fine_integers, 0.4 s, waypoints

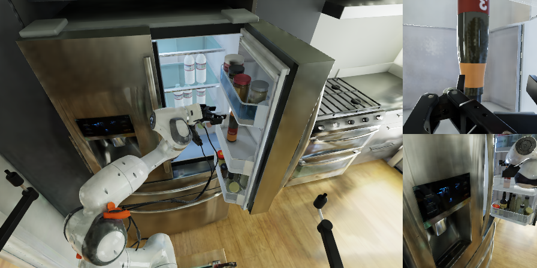R 522 -320 516, 40 -87 -29, 91 41 0, 76. Camera -228 -106 1097, 72 -12 -68, -16 -99 0
52249,-31966,51566,10497,16302,-7830,7552

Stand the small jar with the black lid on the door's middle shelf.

47409,-27633,46582,10150,17485,-6871,7610
